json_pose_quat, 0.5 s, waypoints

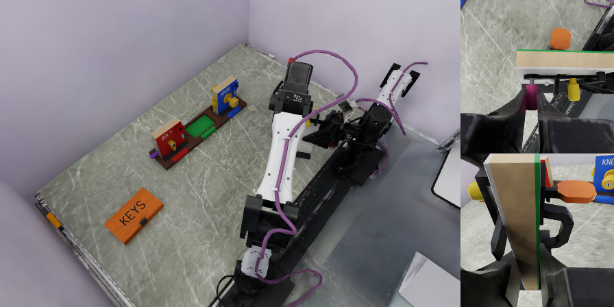R 132 -123 202, 87 50 2, 49 -83 -27, 20. L 183 -76 286, 29 -62 -73, -86 -51 10, 13. Camera -47 446 939, 36 -41 -84, -75 -67 0
{"right": {"position": [0.132, -0.123, 0.202], "rotation": [0.277, -0.694, -0.088, -0.659], "gripper": 0.020}, "left": {"position": [0.183, -0.076, 0.286], "rotation": [0.222, 0.816, -0.444, 0.296], "gripper": 0.013}}

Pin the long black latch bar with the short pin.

{"right": {"position": [0.125, -0.115, 0.204], "rotation": [0.296, -0.688, -0.107, -0.653], "gripper": 0.000}, "left": {"position": [0.190, -0.086, 0.284], "rotation": [0.223, 0.815, -0.443, 0.299], "gripper": 0.000}}
